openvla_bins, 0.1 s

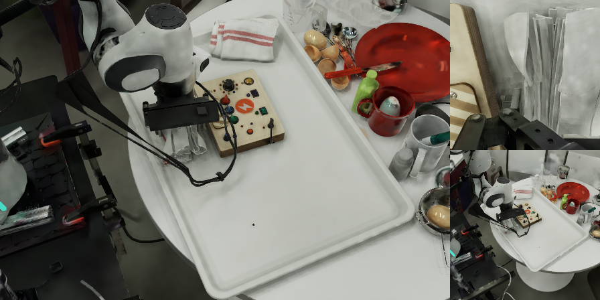R -100 -43 1283, 0 56 83, -99 14 -9, 77. Camera 1060, 0 -56 -83

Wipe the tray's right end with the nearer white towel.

128 128 128 128 128 128 234
